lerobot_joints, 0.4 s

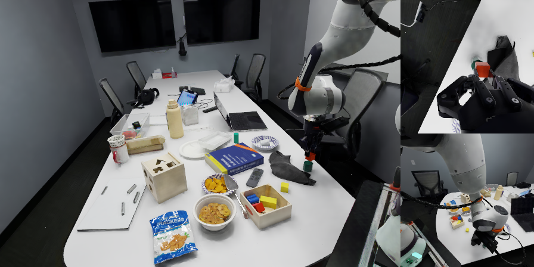R joints -37 28 -7 -134 11 162 -38, 351 -360 94, -1 0 -100, 27 96 0, 29. Camera 91 546 618, 66 -62 -42, -71 -70 -9
{"j1.pos": -36.8, "j2.pos": 28.0, "j3.pos": -6.9, "j4.pos": -134.3, "j5.pos": 10.7, "j6.pos": 162.3, "j7.pos": -38.4, "grip.pos": 33}

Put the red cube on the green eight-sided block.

{"j1.pos": -38.7, "j2.pos": 30.5, "j3.pos": -5.3, "j4.pos": -132.4, "j5.pos": 12.2, "j6.pos": 163.1, "j7.pos": -41.3, "grip.pos": 0}
